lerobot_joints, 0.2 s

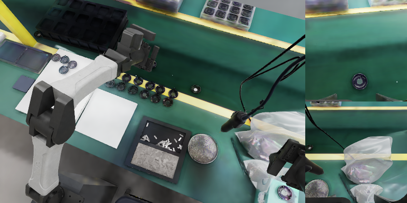R joints 0 72 71 -41 -1 0, 340 -303 227, 74 1 -67, 1 -100 0, 73. L joints -8 131 106 -15 -1 -1, 595 218 77, 76 -10 -64, -13 -99 0, 73. Camera 151 -3 762, 38 16 -91, 38 -93 0
{"right_j1.pos": -0.3, "right_j2.pos": 72.5, "right_j3.pos": 71.2, "right_j4.pos": -40.6, "right_j5.pos": -0.7, "right_j6.pos": -0.2, "right_grip.pos": 99, "left_j1.pos": -8.4, "left_j2.pos": 131.1, "left_j3.pos": 106.4, "left_j4.pos": -14.9, "left_j5.pos": -0.8, "left_j6.pos": -0.5, "left_grip.pos": 99}

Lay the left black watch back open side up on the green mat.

{"right_j1.pos": -0.3, "right_j2.pos": 72.5, "right_j3.pos": 71.2, "right_j4.pos": -40.6, "right_j5.pos": -0.7, "right_j6.pos": -0.2, "right_grip.pos": 100, "left_j1.pos": -8.9, "left_j2.pos": 135.1, "left_j3.pos": 109.0, "left_j4.pos": -15.3, "left_j5.pos": -0.1, "left_j6.pos": 0.2, "left_grip.pos": 100}
